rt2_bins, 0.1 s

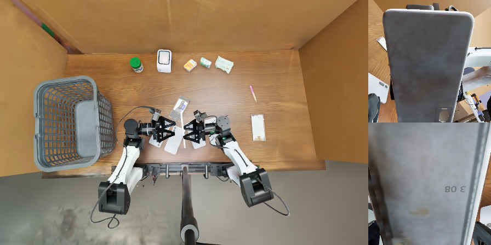R 209 -2 240, -12 99 -3, 60 5 -80, 81. L 225 59 262, 4 -100 -1, -60 -3 80, 95. Camera 141 1 1019, 15 0 -99, 0 -100 0

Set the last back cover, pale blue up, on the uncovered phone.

0 128 128 128 128 128 128 49 128 128 128 128 128 128 0
